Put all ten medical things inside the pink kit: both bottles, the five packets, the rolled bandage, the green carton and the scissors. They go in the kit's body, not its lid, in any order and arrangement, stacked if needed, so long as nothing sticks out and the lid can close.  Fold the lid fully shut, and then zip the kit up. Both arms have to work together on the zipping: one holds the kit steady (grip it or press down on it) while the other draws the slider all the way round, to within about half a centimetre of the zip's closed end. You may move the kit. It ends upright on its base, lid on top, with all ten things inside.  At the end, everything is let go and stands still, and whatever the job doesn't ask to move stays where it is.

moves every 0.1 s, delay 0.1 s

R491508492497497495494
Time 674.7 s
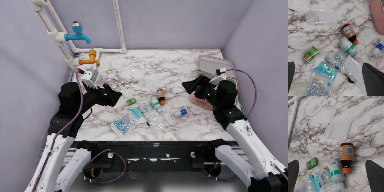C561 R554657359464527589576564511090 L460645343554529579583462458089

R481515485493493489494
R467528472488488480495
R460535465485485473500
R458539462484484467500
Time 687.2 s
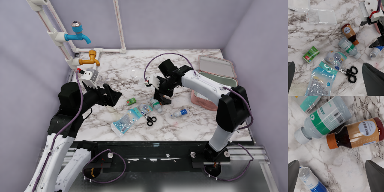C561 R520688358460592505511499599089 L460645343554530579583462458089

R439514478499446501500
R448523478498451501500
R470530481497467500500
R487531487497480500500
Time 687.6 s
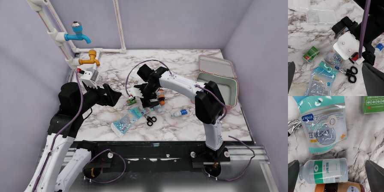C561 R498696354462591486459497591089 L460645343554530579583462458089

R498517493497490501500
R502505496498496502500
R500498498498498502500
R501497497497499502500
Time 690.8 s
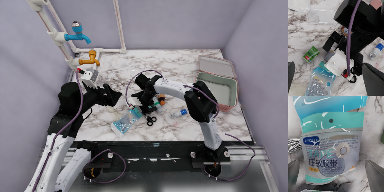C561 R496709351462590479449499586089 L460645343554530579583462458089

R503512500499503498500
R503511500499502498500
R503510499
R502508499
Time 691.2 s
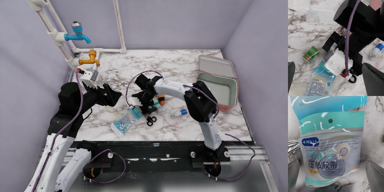C561 R497710351462590480451499587089 L460645343554530579583462458089

R502506500
R502506500
R502506500
R502506499
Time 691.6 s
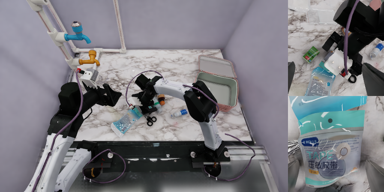C561 R497710351462590480452500588089 L460645343554530579583462458089

R502506499
R502506499
R502506499
R502505499
R502506499
R502506499
R502506499500499499460
R501506499500500499460
R501506500500499499469
R501505500500499499475
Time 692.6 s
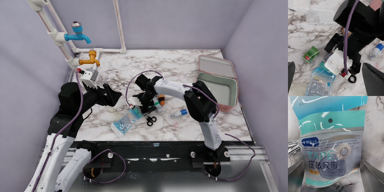C561 R497710351462590479452500588074 L460645343554530579583462458089

R501506500500499499475
R501506500500499499475
R501493500
R501480500
R502463500
R501445500
R500438500
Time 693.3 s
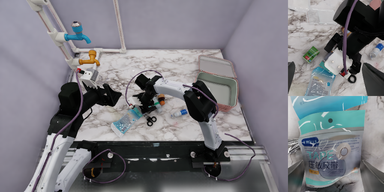C561 R497709351464591479452501588074 L460645343554530579583462458089

R500437499
R503449496
R504458495
R502463497503499502490
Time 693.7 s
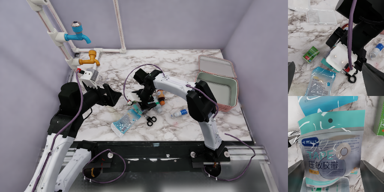C561 R497701352465591478452504588074 L460645343554530579583462458089

R500464499504499504490
R498464501504499505490
R497466502504500505490
R497471502504500505490
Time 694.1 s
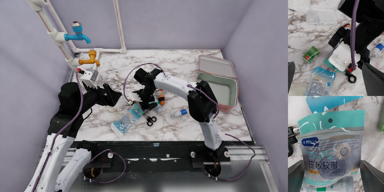C561 R498698351466591477452504588074 L460645343554530579583462458089

R498482501503499503490
R500496499
R500505499
R500508499
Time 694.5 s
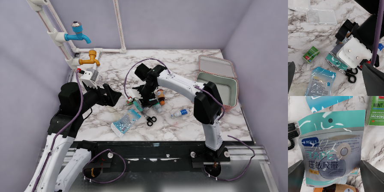C561 R497690352462591481452499588074 L460645343554530579583462458089

R500508500
R499507500
R500507500
R500507499
R500507499
R500507499
R501506499
R501504499
hold
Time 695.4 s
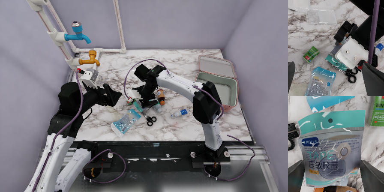C561 R498692352463591480452500588074 L460645343554530579583462458089

hold
hold
R515496502500509500490
R530492505500518500490
R553485510500532501490
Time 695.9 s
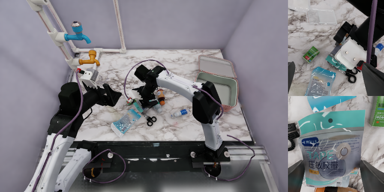C561 R499694350465591479453502588074 L460645343554530579583462458089

R567469520503543503490
R572457528507550505490
R573456530508553505490
R572464526507553504490
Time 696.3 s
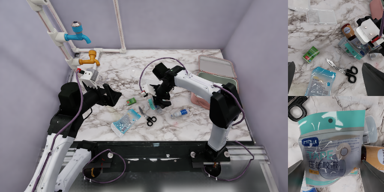C561 R522689353461592491489505599074 L460645343554530579583462458089

R574471523504553502490
R576476522503553501490
R578477522503554501490
R580482521504554501490
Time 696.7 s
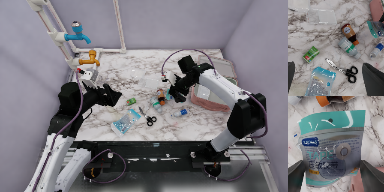C561 R546682358462592513539503592074 L460645343554530579583462458089

R581486520504554501490
R581492521504554501490
R581495522505554500490
R582498523505554500490
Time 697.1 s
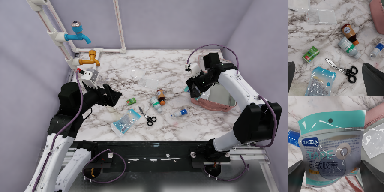C561 R572680362475592529580503560074 L460645343554530579583462458089

R583498523506554499490
R584498524506554499490
R586500526505555499490
R575511527505548498490
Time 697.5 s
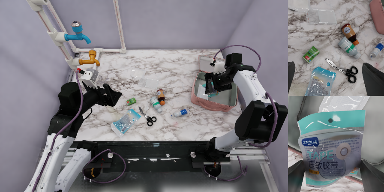C561 R597681364493593537599503512074 L460645343554530579583462458089

R565518528507541497490
R541532523507527496490
R523543520507517497490
R512551515507510497490
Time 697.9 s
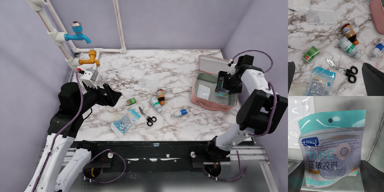C561 R614690368507593536597502476074 L460645343554530579583462458089

R510554514507506497490
R511542517508505496490
R512531520509504495490
R512514521510504495490
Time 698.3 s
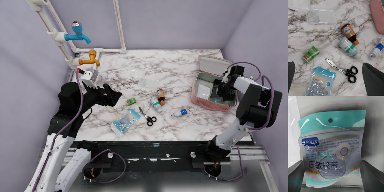C561 R613707366507594533596503473074 L460645343554530579583462458089

R511503519509504495490
R508502514507504497514
R506502509505504498513
R506503507504504498512
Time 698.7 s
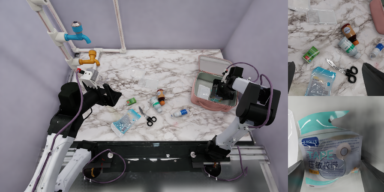C561 R615709370510592538596501472079 L460645343554530579583462458089

R505503505503503499500
R504503504502503499500
R503503503
R502503502
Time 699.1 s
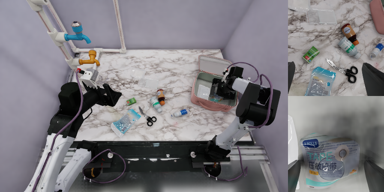C561 R616709371511591540596501471086 L460645343554530579583462458089

R501503501
R500503499
R499503498
R499503498
